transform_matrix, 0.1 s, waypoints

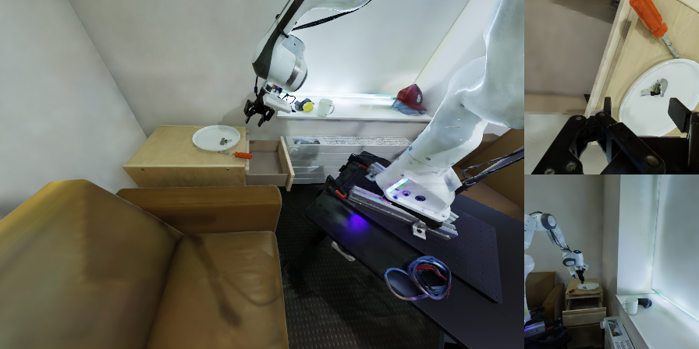R 616 182 334, 32 28 -91, 32 87 38, 66. Camera 105 628 682, 48 -50 -72, -69 -73 5
matrix: -0.894 0.317 0.318 0.616 0.407 0.871 0.276 0.182 -0.189 0.376 -0.907 0.334; gripper: 0.066

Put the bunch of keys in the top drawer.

matrix: -0.921 0.314 0.233 0.682 0.334 0.941 0.054 0.254 -0.202 0.127 -0.971 0.315; gripper: 0.049
